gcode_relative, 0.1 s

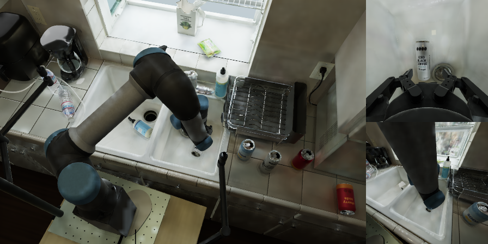R 526 -274 -87, -3 -2 -100, 11 99 -2, 85. Camera -156 -377 1210, 48 14 -86, 26 -97 0

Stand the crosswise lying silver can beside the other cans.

G91 G1 X-0.5 Y-2.6 Z-4.9 A0.2 B0.1 C0.1 S85.0
